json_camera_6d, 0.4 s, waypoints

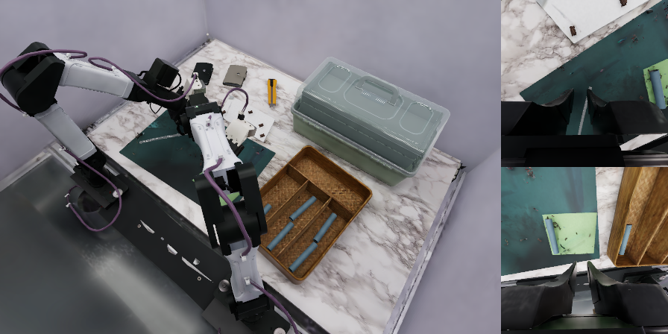R -82 9 828, 26 33 91, 73 54 -41, 21. L -208 -170 1013, 61 17 77, 42 76 -50, 26. Camera 831, 0 -52 -85
{"right": {"position": [-0.082, 0.009, 0.828], "rotation": [0.626, -0.773, 0.101, 0.735, 0.541, -0.409], "gripper": 0.021}, "left": {"position": [-0.208, -0.170, 1.013], "rotation": [0.671, -0.630, -0.392, 0.422, 0.758, -0.497], "gripper": 0.026}}

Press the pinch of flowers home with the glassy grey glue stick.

{"right": {"position": [-0.006, 0.077, 0.787], "rotation": [0.579, -0.808, 0.110, 0.767, 0.494, -0.409], "gripper": 0.021}, "left": {"position": [-0.133, -0.213, 1.036], "rotation": [0.589, -0.716, -0.374, 0.573, 0.697, -0.432], "gripper": 0.026}}
